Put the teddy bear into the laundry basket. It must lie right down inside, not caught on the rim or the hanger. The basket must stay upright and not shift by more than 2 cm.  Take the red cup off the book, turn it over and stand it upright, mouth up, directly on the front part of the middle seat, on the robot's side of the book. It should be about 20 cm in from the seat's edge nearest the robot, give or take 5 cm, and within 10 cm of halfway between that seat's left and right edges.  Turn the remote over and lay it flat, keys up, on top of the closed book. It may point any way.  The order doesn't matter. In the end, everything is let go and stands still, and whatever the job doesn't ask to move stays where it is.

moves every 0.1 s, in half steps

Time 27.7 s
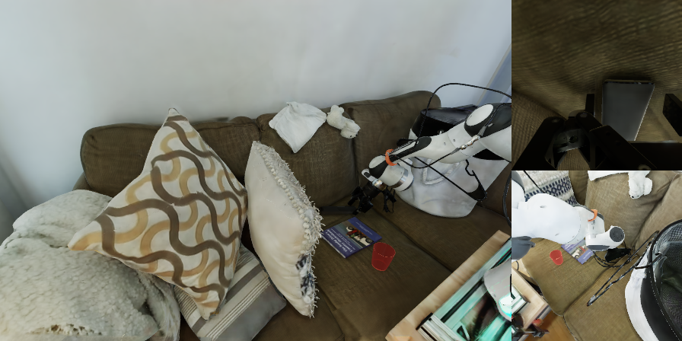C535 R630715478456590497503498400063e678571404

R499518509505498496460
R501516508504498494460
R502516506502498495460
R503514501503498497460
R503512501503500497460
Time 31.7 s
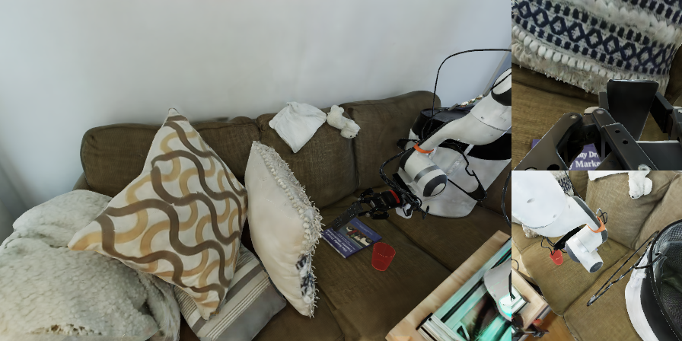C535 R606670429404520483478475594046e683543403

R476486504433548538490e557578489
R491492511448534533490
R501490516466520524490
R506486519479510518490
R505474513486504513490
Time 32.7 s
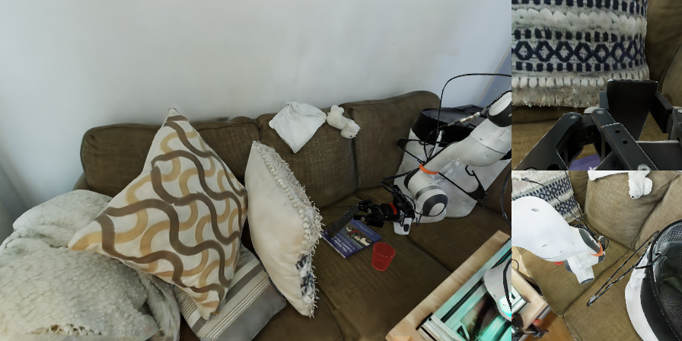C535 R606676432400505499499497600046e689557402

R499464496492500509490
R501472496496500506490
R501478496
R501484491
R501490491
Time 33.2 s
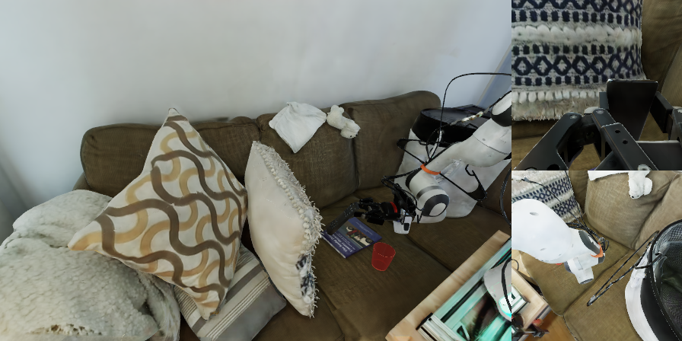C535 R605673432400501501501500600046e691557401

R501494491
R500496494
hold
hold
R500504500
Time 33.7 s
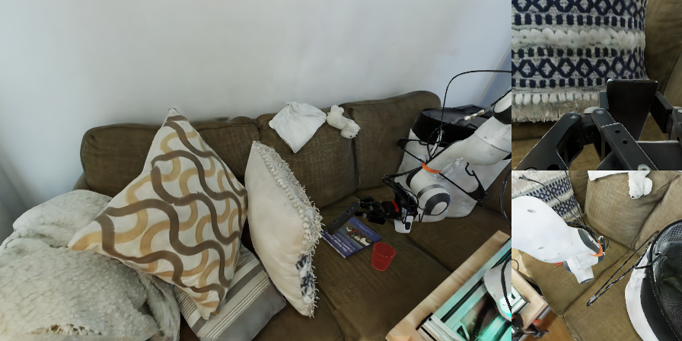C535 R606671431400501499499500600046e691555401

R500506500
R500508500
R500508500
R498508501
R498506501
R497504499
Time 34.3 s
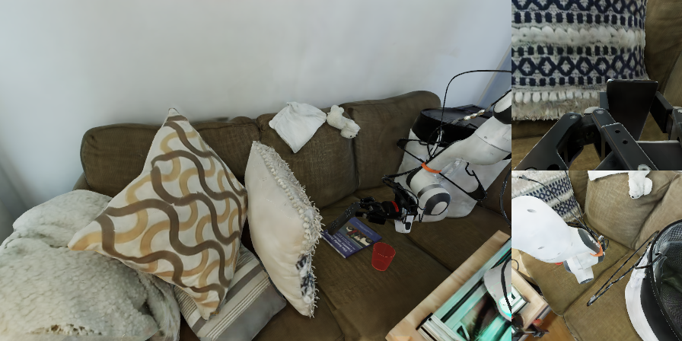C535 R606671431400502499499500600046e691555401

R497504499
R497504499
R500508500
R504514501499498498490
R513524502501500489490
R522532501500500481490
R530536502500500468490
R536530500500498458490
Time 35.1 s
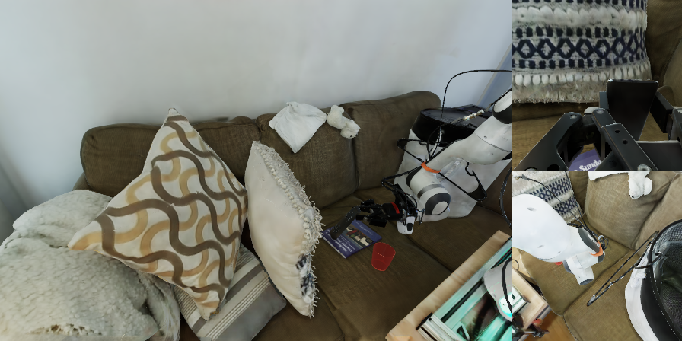C535 R608677431401511499499500600046e690553402

R539524502501500447490
R544528500499500435490
R552540497499500429490
R559552492499500424490
R563568491501500428490
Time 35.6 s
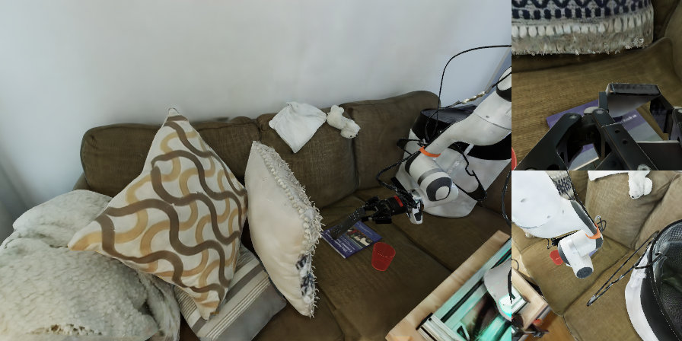C535 R616682433411546498498500600046e683538403

R566582490500502432490
R562596489499502443490
R555604487499502454490
R545608489499504466490
R537612491499504477490
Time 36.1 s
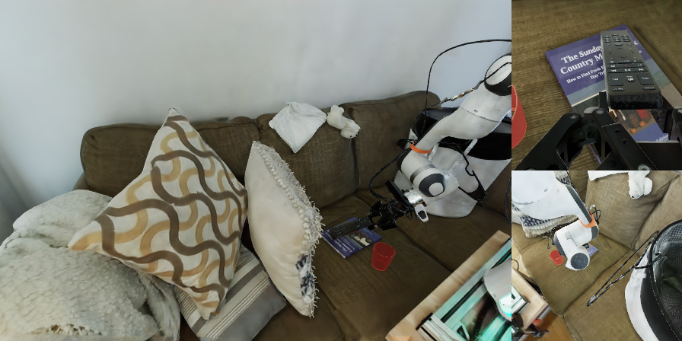C535 R626694432430571498497500600046e673535404

R526608495500504487490
R519602500502504493490
R512584504
R506568506
R503550508
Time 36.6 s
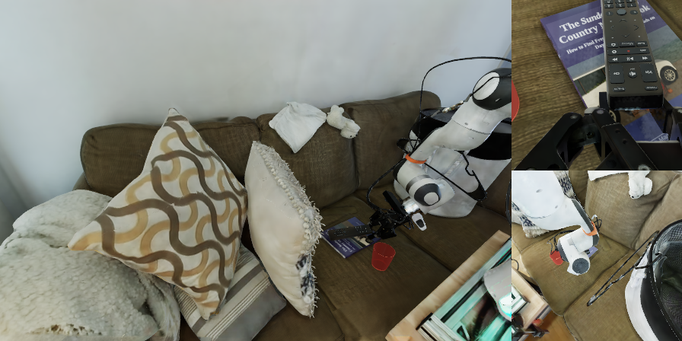C535 R629706430433574497498501600045e673544406

R501536508
R501528508
R500524506
R500522506
R502520506
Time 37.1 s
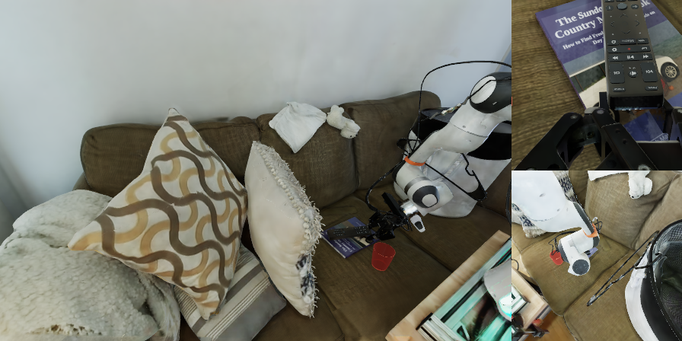C535 R629708431433574499498500600045e672547406

R501516504
R501510502
hold
hold
hold
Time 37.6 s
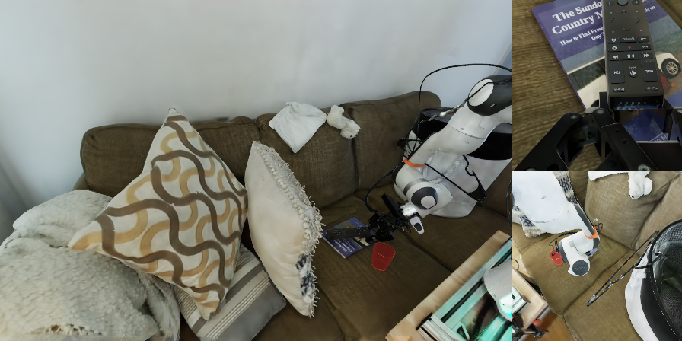C535 R629710431433574499499500600045e672548406

R501500502500500500526
R501500502500500500526
R501500502500500500526
R501498497498498501520
R501496496498498501510
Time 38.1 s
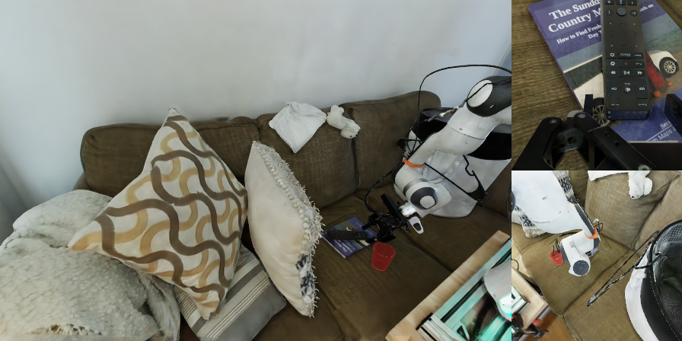C535 R630711432433575500499499600071e672549406

R501496496
R499494496
R499494496
R499494496
R499494496
R499494496
R499494496
R503482497
R508470497
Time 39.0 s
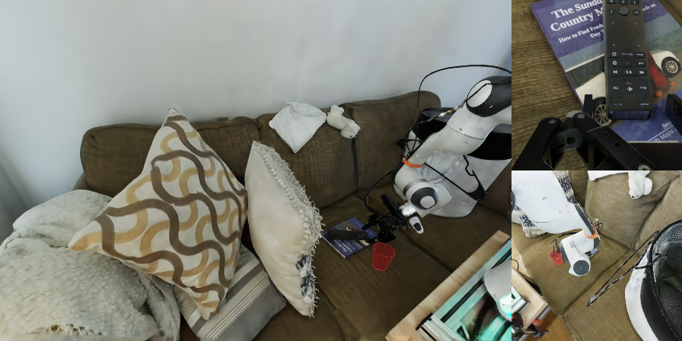C535 R630711432433575499498500600072e671548406

R516438499
R523408499502498499500
R524374502511482494516
R523352505520470489516
R515336507530450483513
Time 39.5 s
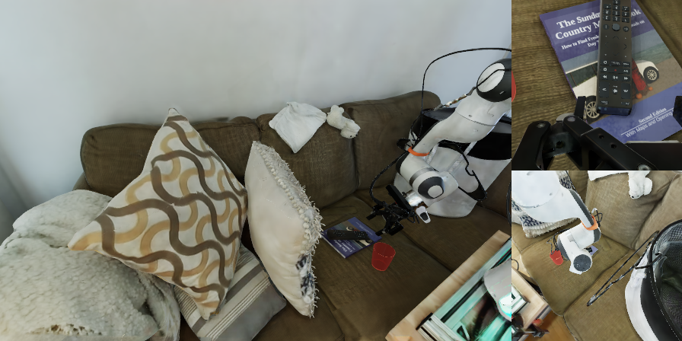C535 R633700434435576498492496600084e671538405

R511332507540436476500
R506332511547426469500
R503332516550422466500
R498330537550420466500
R497330558550420466500
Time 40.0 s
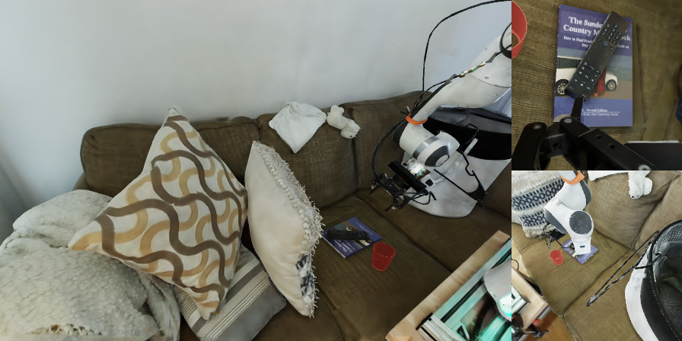C535 R632669442451587494445475580088e661509394

R494328580552420467500
R493328596553422469500
R491330604551422470500
R491334609551422470500
R491336615551422470500
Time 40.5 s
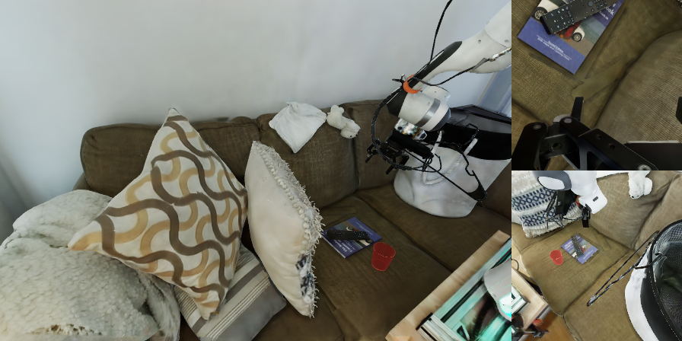C535 R628638461470595502411471534088e652493379

R487338621552422472500
R484338626552420472500
R485340628550420472500
R482346631550418472500
R478354634550418472500
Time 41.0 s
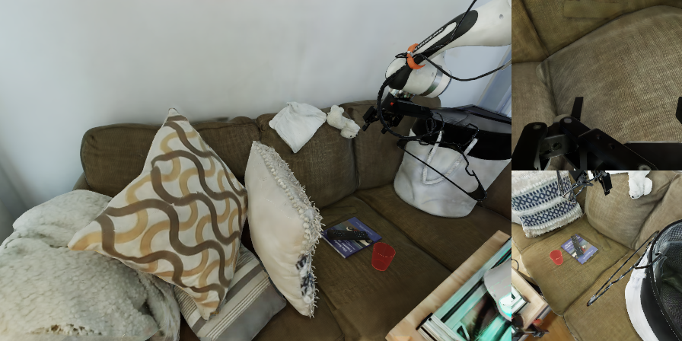C535 R624608484482596521403486480088e650487371

R474384644549418470500
R469410657549418470500
R462440665549420470500
R457466676548422473500
R464490654539436478500
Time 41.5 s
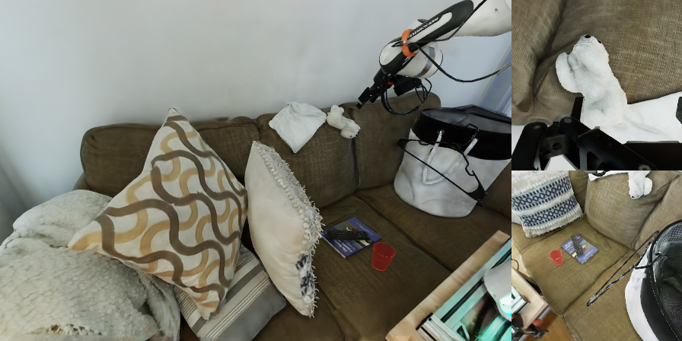C535 R617591508484590540423514437088e649489374

R476500633532450483500
R490504594521468488500
R495500565515480495500
R498498543510488499500
R500494532508492499500
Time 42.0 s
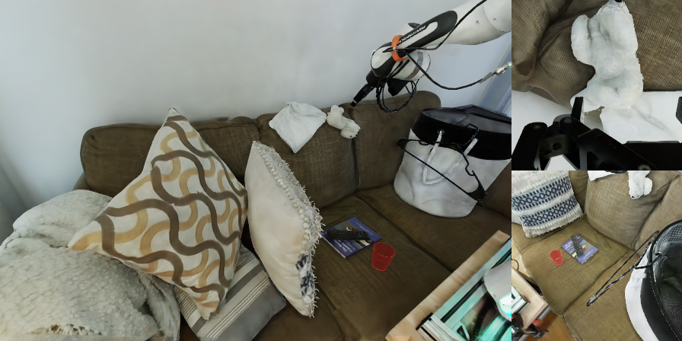C535 R615592519483588545434524428088e649496382

R500494525506494500500
R501496523506494500500
R503500520504496501500
R503504514
R501504508
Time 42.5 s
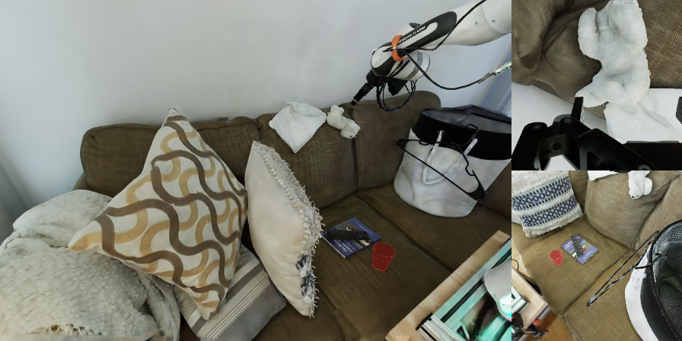C535 R615591521482587546436525427088e650497383

R497502503
hold
R497498499
R499498498
R501498497
R501498497
R501500496
R501500496
R501500496
R501500496
R499514503
R494528508
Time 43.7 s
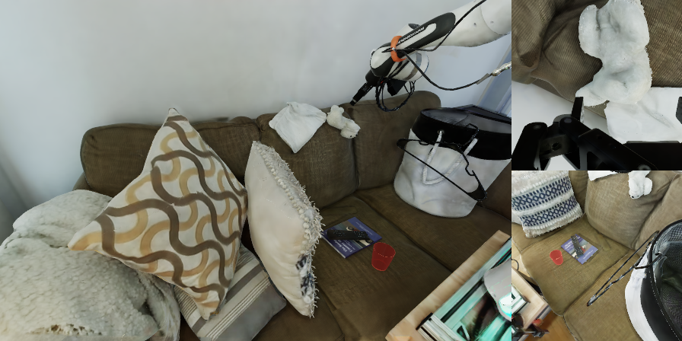C535 R615592522481586547436525427088e649499385

R486564522
R479594537
R471612550502498499500
R468620560
R470604561
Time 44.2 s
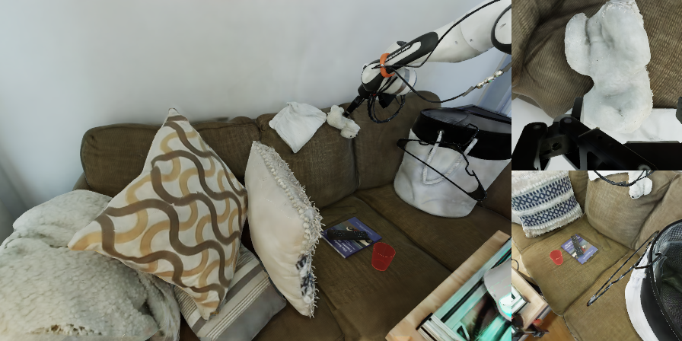C535 R612608525481587545437525426088e647507391

R474584560
R479564556
R483550550
R487538542
R489530536
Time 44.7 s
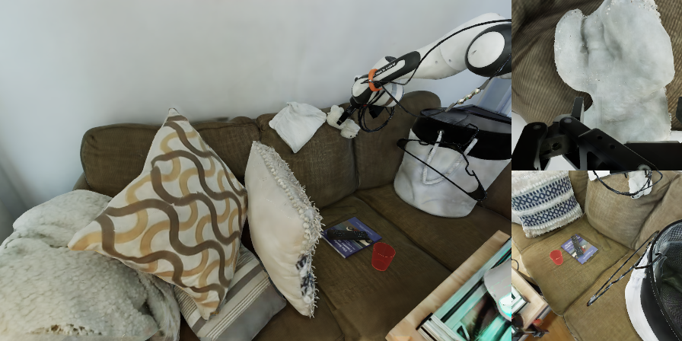C535 R609619532481587545438525426088e646519398

R492518526
R494510519
R494506513502502499460
R495504510502502499460
R496504508502502499460
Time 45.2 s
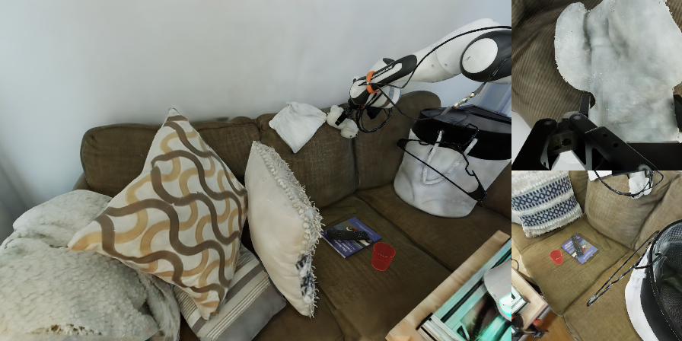C535 R608621534481586546438526426077e645522399

R500506506502502499460
R500506506500502500460
R500504506500502500460
R499504504
R501504504
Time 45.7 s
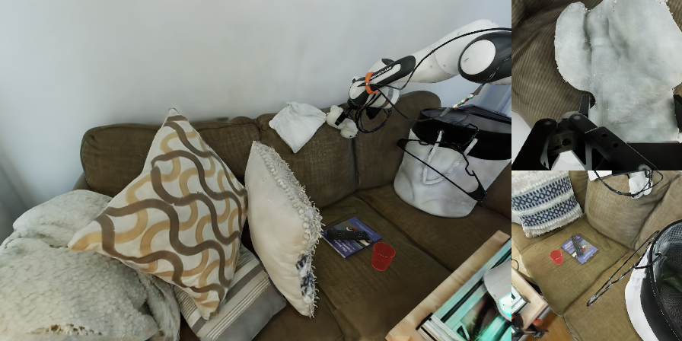C535 R608621534481586547437526427077e644522399

R501504504
R501502504
R503490497
R507478489
R514446472
R522414454
R542382439497500497490
R562358422492502496490
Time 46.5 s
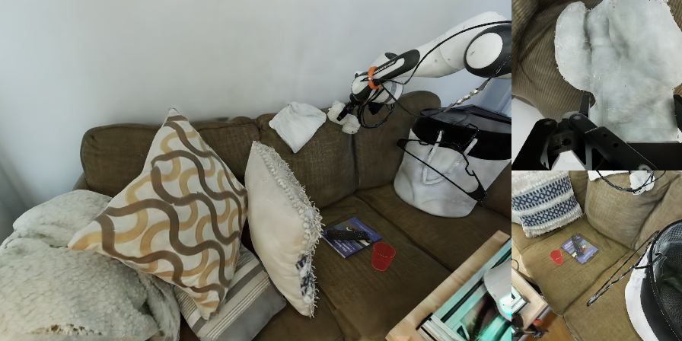C535 R610612534482586549437528428077e645517397

R596352410480502492490
R623356403471502489490
R643358406467502484490
R651362410464502483490
R650376414467500484490
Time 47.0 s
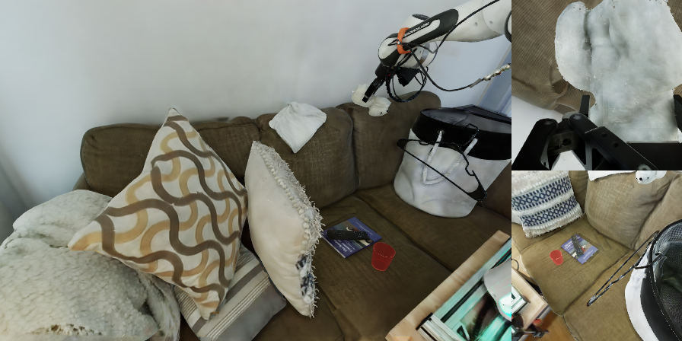C535 R633587526491593536436523427076e652501387

R647388424468498486490
R653418435475496488490
R661442445478496491490
R671470450483494493490
R676486452486494496490
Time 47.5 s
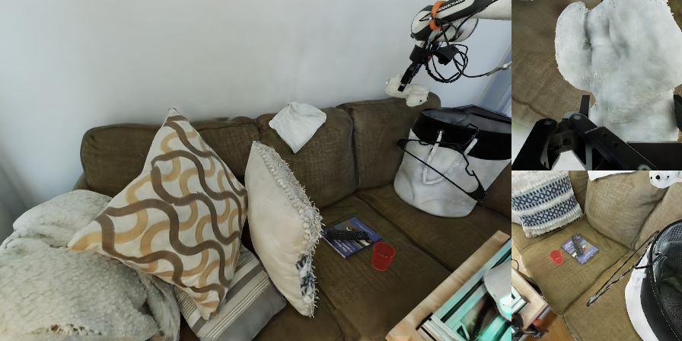C535 R661574519500597525435519426076e659496383

R677492454487494498490
R673492455489494498490
R668490459489492499490
R665492464489492499490
R667494468490492501490
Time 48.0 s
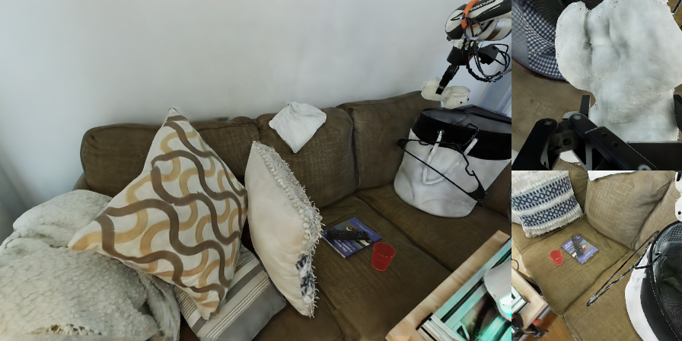C535 R702573512506598518435517426076e670497384

R667496474490492501490
R664500478491492503490
R660502481492494503490
R642508487495492504490
R625512493496492506490
